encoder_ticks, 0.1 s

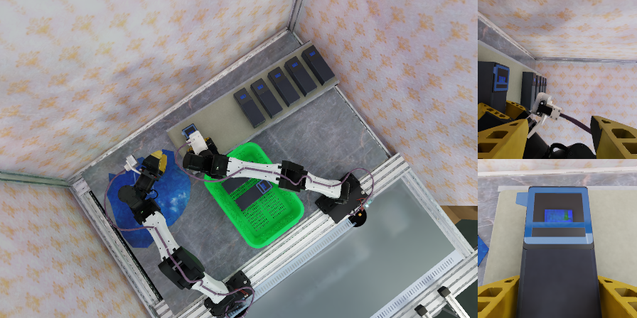R joints 39 143 127 -43 32 38, 518 2 81, 67 -13 -73, -16 -99 2, 55. L joints 2 128 93 29 67 -86, 551 132 220, 36 -93 -5, 4 -4 100, 52. Camera 241 35 1424, 10 -9 -99, -66 -75 0
2497,3673,3498,1558,2410,2481,55,2066,3503,3112,2381,2813,1064,52

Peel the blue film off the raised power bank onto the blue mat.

2493,3679,3581,1494,2397,2472,14,2066,3503,3112,2381,2813,1064,52
